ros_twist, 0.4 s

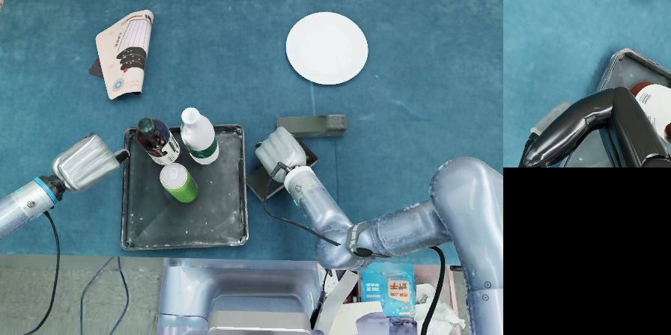R 385 -41 49, -20 6 -98, 76 63 -12, 91, tips -39 80 127, -45 157 133, -49 80 93, -60 80 76, -71 82 58. L 371 340 79, 22 -4 -97, 51 -85 15, 32, tips 16 86 124, 36 116 149, 41 67 105, 50 71 82, 66 73 70. Camera 160 12 866, 26 2 -97, 5 -100 -1

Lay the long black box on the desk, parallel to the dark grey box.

right_twist: {linear: {x: -0.001, y: 0.000, z: -0.034}, angular: {x: 0.00, y: 0.00, z: -0.01}}
right_gripper: {position: 0.051}
right_thumb: {thumb_x: 0.008, thumb_y: 0.024, thumb_z: -0.019}
right_index: {index_x: -0.006, index_y: -0.044, index_z: 0.002}
right_middle: {middle_x: 0.000, middle_y: 0.000, middle_z: 0.000}
right_ring: {ring_x: 0.000, ring_y: 0.000, ring_z: 0.000}
right_little: {little_x: 0.000, little_y: 0.000, little_z: 0.000}
left_twist: {linear: {x: 0.000, y: 0.000, z: 0.000}, angular: {x: 0.00, y: 0.00, z: 0.00}}
left_gripper: {position: 0.029}
left_thumb: {thumb_x: 0.000, thumb_y: 0.000, thumb_z: 0.000}
left_index: {index_x: 0.000, index_y: 0.000, index_z: 0.000}
left_middle: {middle_x: 0.000, middle_y: 0.000, middle_z: 0.000}
left_ring: {ring_x: 0.000, ring_y: 0.000, ring_z: 0.000}
left_little: {little_x: 0.000, little_y: 0.000, little_z: 0.000}
